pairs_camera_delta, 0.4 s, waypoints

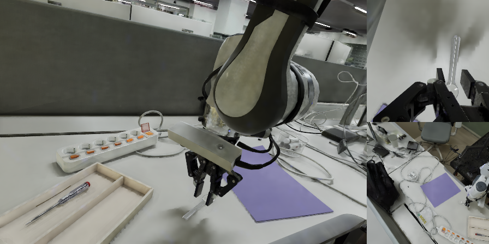R 47 168 492, -18 92 34, -75 -36 56, 30. Camera 366, 18 -92 -36

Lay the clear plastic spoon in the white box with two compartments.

position x=-10 y=+19 z=+14 rotation rx=+0.2 ry=+0.6 rz=-0.4 grip=-1
